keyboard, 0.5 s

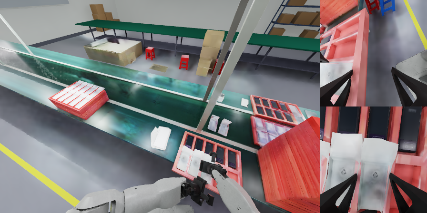R 334 842 217, 13 91 39, 95 0 -31, 79. L 285 877 85, 75 66 -1, -38 41 -83, 89. Base. Camera 883, 0 72 69, 100 0 0

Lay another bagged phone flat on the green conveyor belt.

L> r1 w14 i1
